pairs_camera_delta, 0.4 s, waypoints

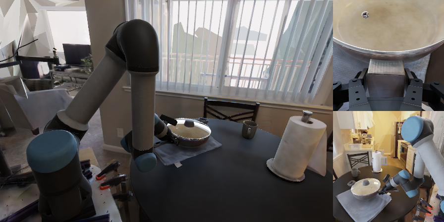R 35 167 922, 40 47 78, 77 28 -57, 47. Camera 613, 3 -92 -40

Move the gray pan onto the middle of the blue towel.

position x=-13 y=+11 z=+58 rotation rx=+0.1 ry=+0.1 rz=-0.5 grip=-40
